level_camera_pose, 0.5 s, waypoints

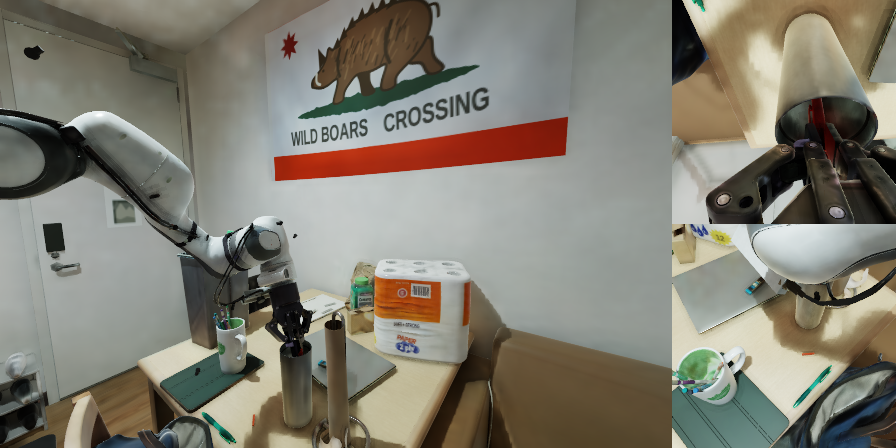R -104 388 628, 25 92 -31, 74 2 67, 12. Camera 575, 0 11 99, 100 2 0
R474597407525592469574502567012

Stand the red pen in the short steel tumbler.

R474599407526592471574500567026
